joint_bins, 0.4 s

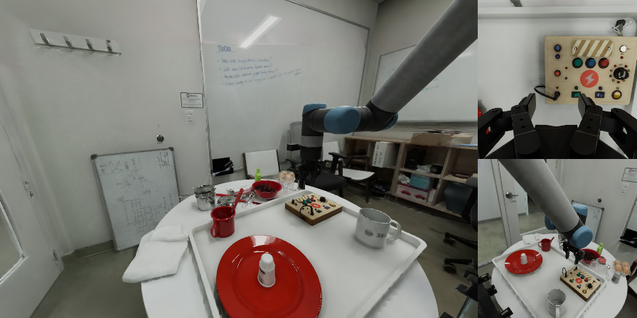R joints -200 -56 106 -140 -90 -19, 599 -76 156, 0 0 -100, -2 -100 0, 54. Camera 225 436 416, 85 -46 -25, -48 -88 -3

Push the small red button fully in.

126 115 136 132 128 126 255
